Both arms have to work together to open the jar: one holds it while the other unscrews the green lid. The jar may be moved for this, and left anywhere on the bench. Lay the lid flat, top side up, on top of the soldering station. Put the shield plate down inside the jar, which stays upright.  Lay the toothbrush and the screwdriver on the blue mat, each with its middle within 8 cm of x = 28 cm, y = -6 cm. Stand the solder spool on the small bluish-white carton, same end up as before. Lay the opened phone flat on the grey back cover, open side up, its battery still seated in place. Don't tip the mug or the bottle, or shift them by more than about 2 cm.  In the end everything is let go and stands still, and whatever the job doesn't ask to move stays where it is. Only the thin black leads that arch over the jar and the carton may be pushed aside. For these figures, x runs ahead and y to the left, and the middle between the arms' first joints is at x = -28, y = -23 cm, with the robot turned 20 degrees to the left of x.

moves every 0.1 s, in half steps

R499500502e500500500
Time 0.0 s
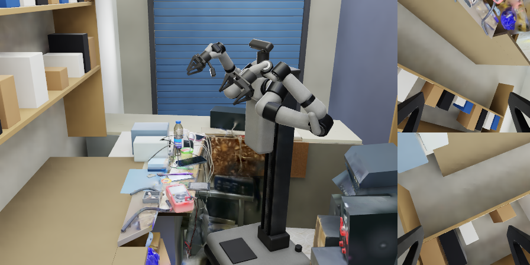C520 R486603747425560472502459409089e561634812 L529606629426563476559542431090e628634625

R495500502498500499500e498502499
R490500505496502499500e496502499
R483500511493504495500e492504499
R477500515491506495500e490506498
R469498521489508496500e488508498
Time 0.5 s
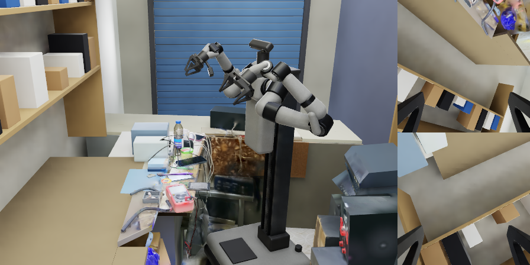C520 R483604749426561470499455411089e559635812 L529606629426563476559542431090e628634625

R466500524487508495500e486510497
R461502524484508492500e484512496
R460502524484510492500e481512495
R455504524483510489500e479512494
R453508523481510489500e475514493
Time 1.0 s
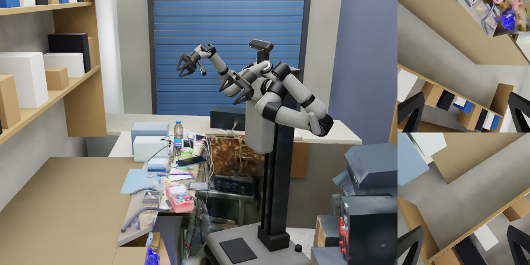C520 R473606754430563466489443418089e554638811 L529606629426563476559542431090e628634625

R449514524481510489500e473514492
R448518520481508487500e471514492
R446520514480508484500e467514490
R444524507480508484500e464514487
R445528499480506484500e463514485
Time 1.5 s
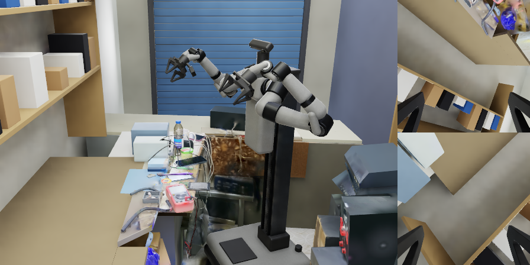C520 R459613757437566459476433430089e546642808 L529606629426563476559542431090e628634625

R446532491481504482500e461514484
R447532483482502481500e458512481
R450536473484502479500e456510480
R452538461484500479500e455508477
R457540448487496478500e454508475
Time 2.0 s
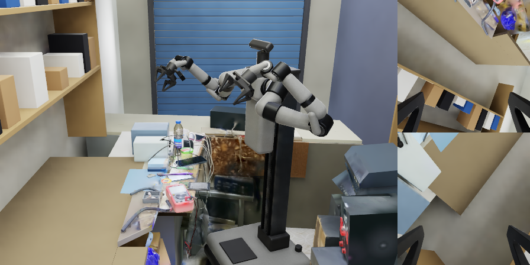C520 R447625749451570448462429440089e536644803 L529606629426563476559542431090e628634625

R461542437489494479500e451504472
R470540425492492480500e451502470
R477538415495490479500e452500468
R487538408499488480500e451496465
R495536402500486481500e453492464
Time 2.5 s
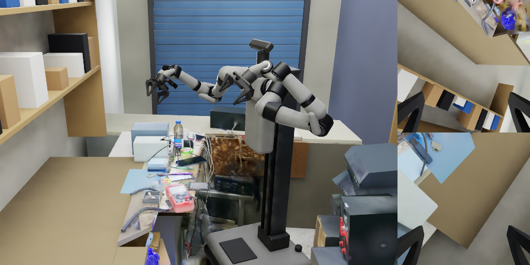C520 R442637727472576441455435439089e524645795 L529606629426563476559542431090e628634625

R503536397504486482500e453490464
R513536394506484483500e454486462
R524532392509482486500e457484461
R534532395513482488500e459482460
R541532398514480490500e461480460
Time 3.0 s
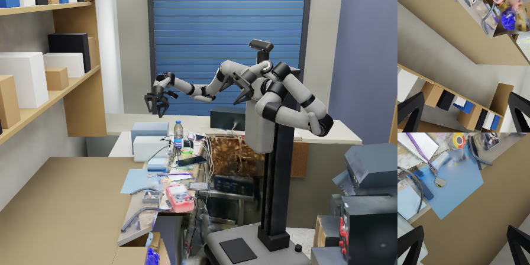C520 R449649700493583445457447427089e514641786 L529606629426563476559542431090e628634625

R547534404515480493500e463476461
R553536413519480494500e467474462
R559534419520480497500e469474461
R561534431522480499500e473472463
R562536440523480502500e476472466
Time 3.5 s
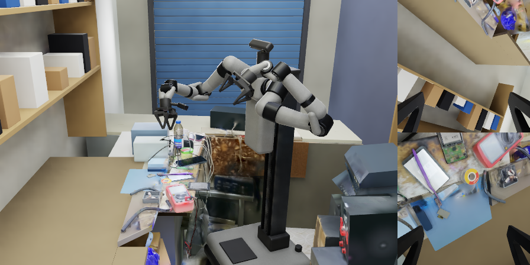C520 R465660679507591460471464412089e507635776 L529606629426563476559542431090e628634625

R560538452524482504500e478472467
R559536462523482506500e482472468
R555536471521484506500e483472470
R551536478521484506500e487474472
R545534487521486507500e488474474
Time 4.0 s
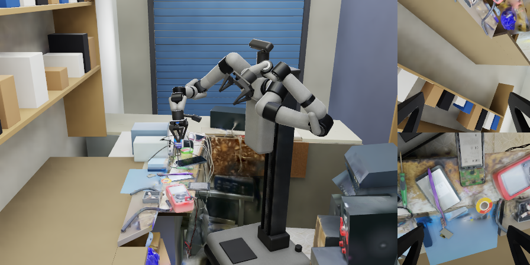C520 R481671671508598480487482403089e503629769 L529606629426563476559542431090e628634625

R539530491520488509500e489476477
R533530497517488511500e492478480
R529528502516490510500e493480483
R524524504514492507500e495482485
R516518502512494507500e495486485
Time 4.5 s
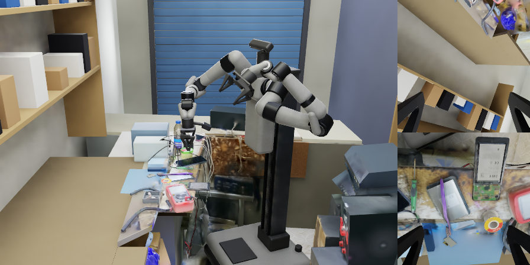C520 R490679671503600495498495400089e501624765 L529606629426563476559542431090e628634625

R509512503510494508500e496488488
R508510503507496505500e498492493
R503506503e499494497
Re499498497
hold
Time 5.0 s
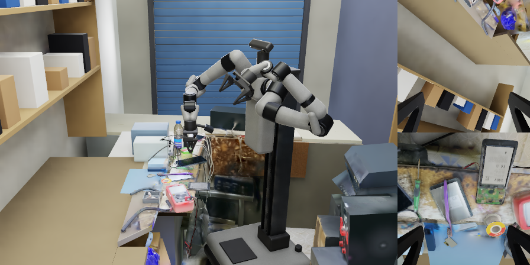C520 R491680671501600499501499400089e500623763 L529606629426563476559542431090e628634625

hold
hold
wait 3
R478514486501504509494
R456528469503508516494
R458528463502508513500e491482454
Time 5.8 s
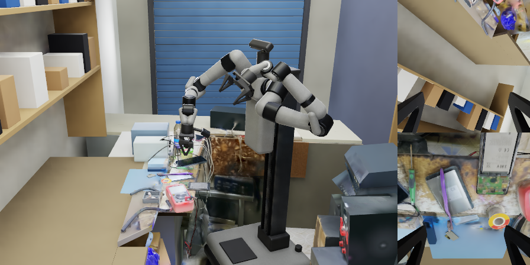C520 R485685669494600502496502400083e500624759 L529606629426563476559542431090e628634625

R463524457498508512494e491474450
R452520455499510515494
R454518458499510515500
R460522458499508515494
R456528456499508515494e502496441
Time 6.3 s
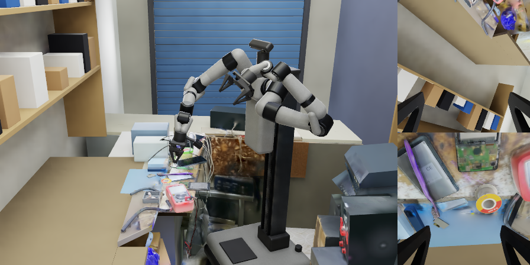C520 R473691660481598503487501401073e499622747 L529606629426563476559542431090e628634625

R463530461500506511500e503492444
R468522465499504508500
R471514464498502506500
R477516468497500503500
R485518477497500501500
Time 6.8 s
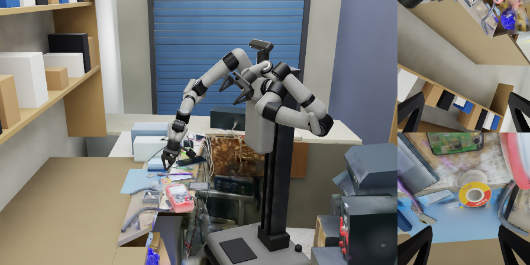C520 R464697654475597505483501402071e500622737 L529606629426563476559542431090e628634625

R490516480
R492510482e505496474
R498510487e504496482
R503512492
R506514494
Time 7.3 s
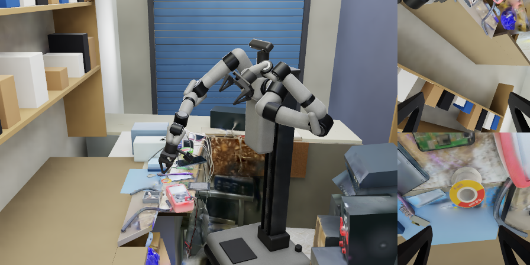C520 R462699652474597504482500402071e501623733 L529606629426563476559542431090e628634625

R508516496
R508518496
R508514496
R506506496
R506502496
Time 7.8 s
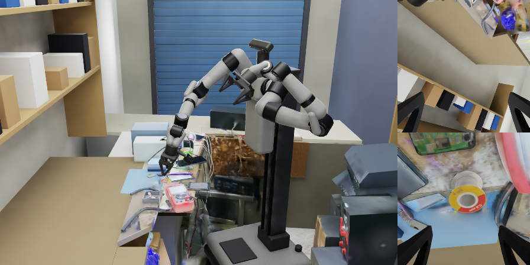C520 R462701651475597504482500402071e502623732 L529606629426563476559542431090e628634625

R506502496
R506502496
R506502496
R503502497
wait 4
R498530499501500503500
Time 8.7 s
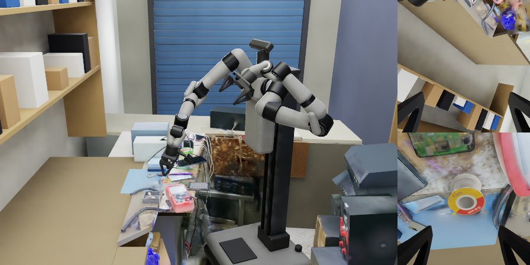C520 R462702651475597504483499401071e502624732 L529606629426563476559542431090e628634625

R494560498
R502556501
R506542500
R501532496
R502528494
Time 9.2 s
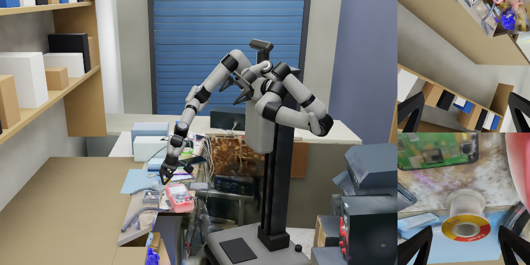C520 R462714651474596505483500401071e504628728 L529606629426563476559542431090e628634625

R503522499
R501506498498502499460
R499498497498500499460
R497500501500502500474
R498500499500502500483
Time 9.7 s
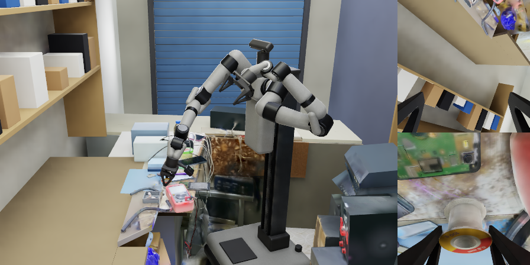C520 R462716651474597505483500401049e505629727 L529606629426563476559542431090e628634625

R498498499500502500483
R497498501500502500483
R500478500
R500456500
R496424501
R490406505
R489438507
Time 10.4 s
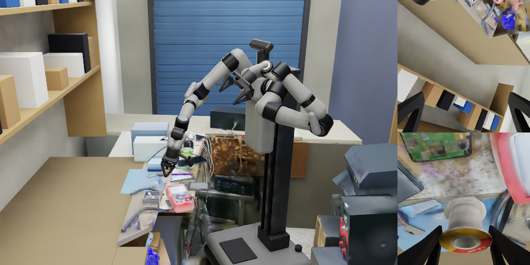C520 R463702649474597503484499401049e502625731 L529606629426563476559542431090e628634625

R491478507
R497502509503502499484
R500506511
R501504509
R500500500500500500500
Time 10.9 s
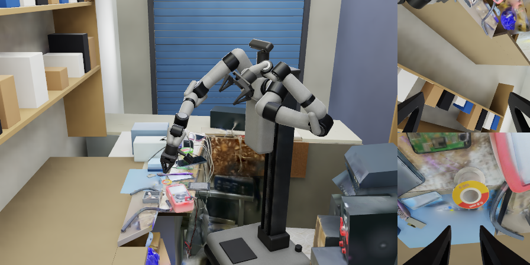C520 R462700650474597504484500401030e502623731 L529606629426563476559542431090e628634625

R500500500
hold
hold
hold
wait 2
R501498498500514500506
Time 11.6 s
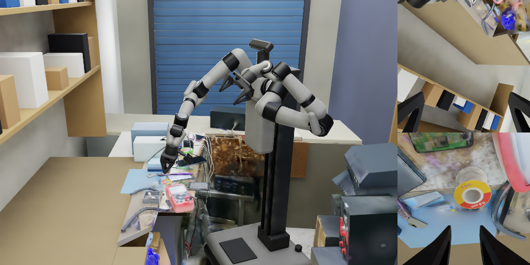C520 R462701651474596505481500402031e502623731 L529606629426563476559542431090e628634625

R501496496500530500506
R506498494501534498509
R514496486499532497506
R510498491501534498509
R507496492501536498507
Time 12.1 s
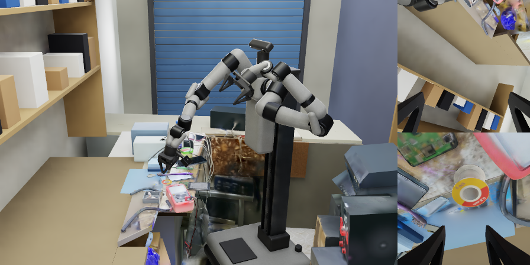C520 R462700651477596512453500412044e504625727 L529606629426563476559542431090e628634625

R506494489501534498510
R506494489500534500506e512486462
R506494489500534500509e515482459
R507492488498532499506
R504488484497532501509
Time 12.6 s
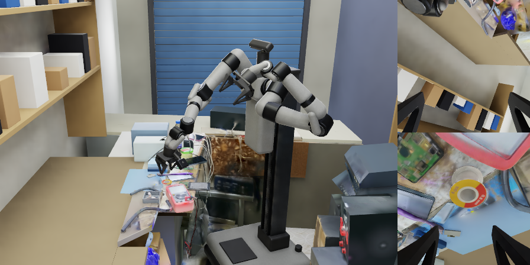C520 R463700650482597519428500430058e507623718 L529606629426563476559542431090e628634625

R507492488500534500506
R509494488500534500509
R511494487498534499507e528476446
R509500488498520499500e521478459
R504504489
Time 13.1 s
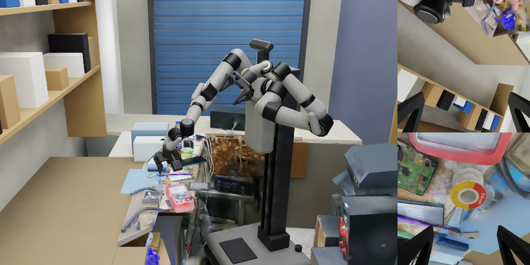C520 R464700649488597523413501451068e512621708 L529606629426563476559542431090e628634625

R501508492
R500512494
R501514496
R503506492
R503500492
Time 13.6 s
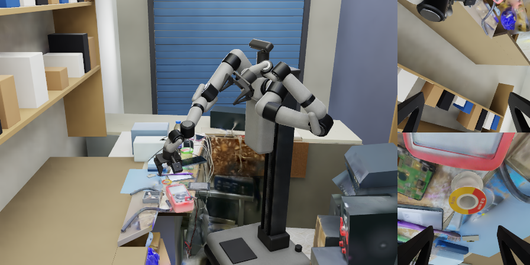C520 R464702649488597523413500451068e513621707 L529606629426563476559542431090e628634625

R500498494
R499498496e505492493
R500498494
R500496494
R501496492
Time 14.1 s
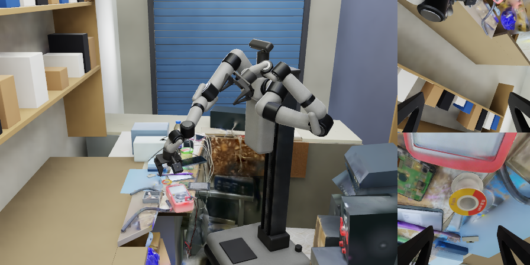C520 R464703649488597523413500451068e514620706 L529606629426563476559542431090e628634625

hold
hold
hold
hold
hold
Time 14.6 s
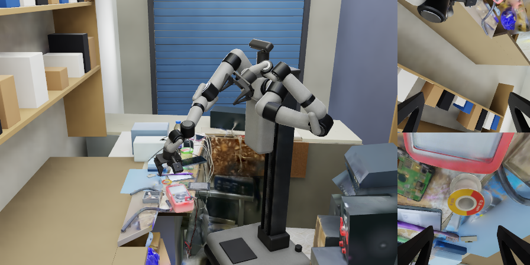C520 R464702648487597522413500450068e514621706 L529606629426563476559542431090e628634625

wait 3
R497528501493508495500
R493554502484516490500
R498566506490514492500
R506566506497506497500
R514546497
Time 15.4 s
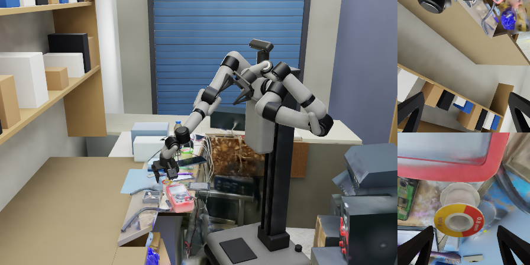C520 R462714650492598517409500458068e515625703 L529606629426563476559542431090e628634625

R514528490
R503510497
R505504498e501516504
R507502498501500498463e501512504
R504504501501500498463
